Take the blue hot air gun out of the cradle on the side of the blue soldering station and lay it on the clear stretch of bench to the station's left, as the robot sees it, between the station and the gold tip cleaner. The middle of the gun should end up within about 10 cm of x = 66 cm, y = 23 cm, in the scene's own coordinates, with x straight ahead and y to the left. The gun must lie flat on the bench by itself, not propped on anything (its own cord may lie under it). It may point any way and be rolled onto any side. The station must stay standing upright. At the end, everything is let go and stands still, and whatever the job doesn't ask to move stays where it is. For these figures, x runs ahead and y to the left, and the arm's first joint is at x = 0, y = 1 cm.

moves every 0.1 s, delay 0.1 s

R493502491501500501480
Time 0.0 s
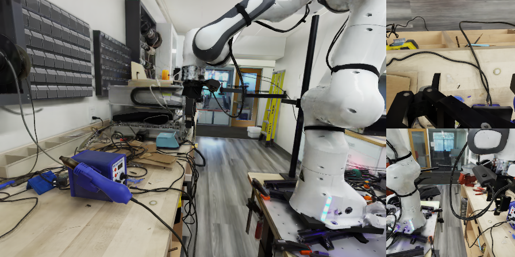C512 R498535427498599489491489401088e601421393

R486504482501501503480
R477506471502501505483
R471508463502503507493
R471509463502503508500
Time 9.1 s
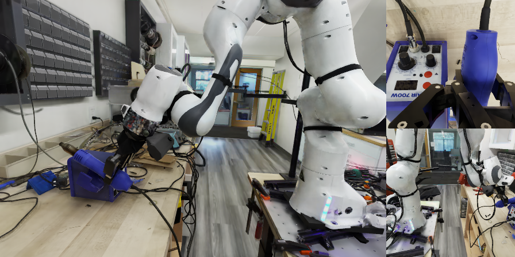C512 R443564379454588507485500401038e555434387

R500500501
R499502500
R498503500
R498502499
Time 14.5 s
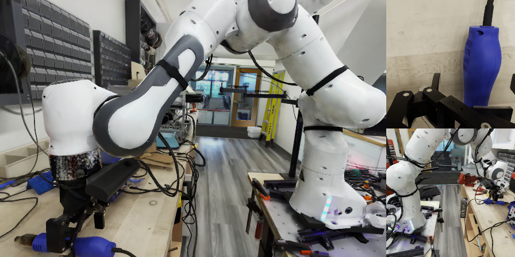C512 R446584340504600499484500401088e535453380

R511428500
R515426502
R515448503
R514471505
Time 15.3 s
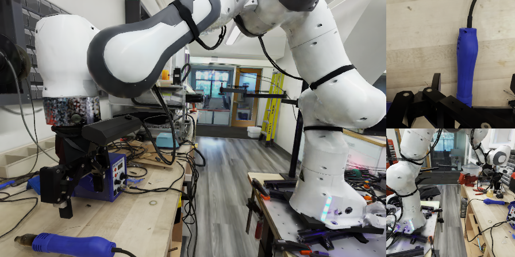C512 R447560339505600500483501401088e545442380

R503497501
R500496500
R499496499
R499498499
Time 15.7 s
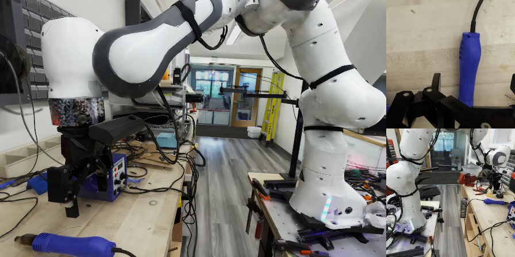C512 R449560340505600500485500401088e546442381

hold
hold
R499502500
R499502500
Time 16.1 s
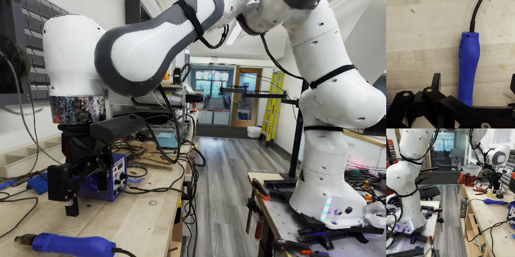C512 R449560340504600499485500401088e546441381

hold
hold
hold
hold
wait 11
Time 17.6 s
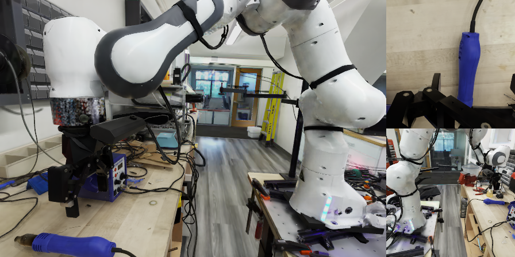C512 R449560340504600499485500401088e546441381

done
